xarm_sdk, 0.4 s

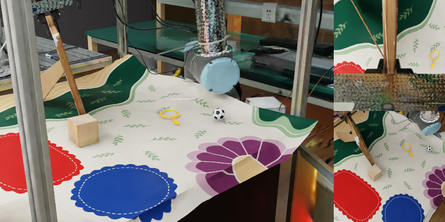R 460 -147 245, -19 10 -98, -87 45 21, 16. Camera 1105 955 477, -66 -67 -35, -71 70 0
arm.set_servo_cartesian([460.3, -146.7, 245.2, 167.6, 0.0, -117.3])
arm.set_gripper_position(125)

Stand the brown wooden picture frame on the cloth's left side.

arm.set_servo_cartesian([460.5, -147.1, 273.0, 167.6, 0.1, -117.3])
arm.set_gripper_position(0)
